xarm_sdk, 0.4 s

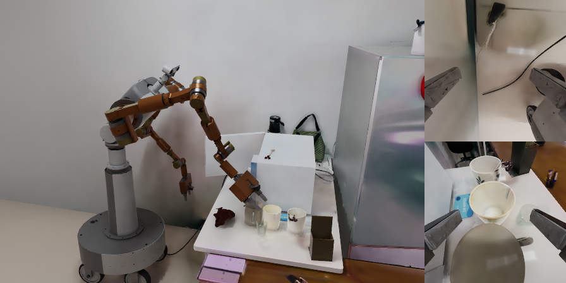R 908 -374 113, 75 -16 -64, -21 -98 0, 84. L 299 469 -369, 10 2 -99, 2 -100 -2, 84. Base. Camera 1028 -1876 954, -21 92 -34, 97 23 0
right.set_servo_cartesian([907.9, -374.5, 113.2, 180.0, -50.0, -12.4])
right.set_gripper_position(850)
left.set_servo_cartesian([298.8, 468.9, -368.8, -178.9, -5.8, 0.8])
left.set_gripper_position(847)
base.move(0.0, 0.0, 0.0)

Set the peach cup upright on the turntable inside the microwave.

right.set_servo_cartesian([939.9, -376.9, 85.1, 180.0, -50.4, -12.3])
left.set_servo_cartesian([298.7, 468.7, -368.9, -178.9, -5.8, 0.8])
